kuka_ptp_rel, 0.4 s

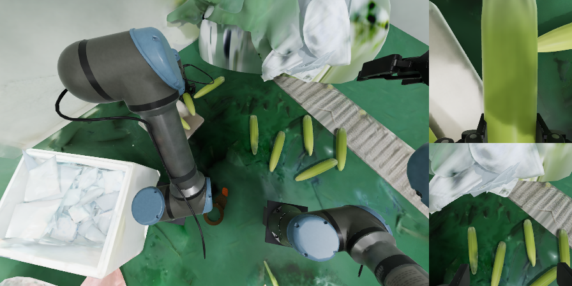R joints -72 -55 -110 -78 84 16, 377 -300 672, 48 2 -88, 1 -100 -2, 88. L joints -70 -128 -107 -36 90 -10, 589 324 159, 0 0 -100, 50 -87 0, 47. Camera 77 4 1003, 28 12 -95, 16 -98 -8

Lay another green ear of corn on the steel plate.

R: GRIP(87.6)
L: PTP_REL {A1 3.86, A2 3.91, A3 -6.47, A4 2.43, A5 -0.39, A6 -15.31}
L: GRIP(22.2)
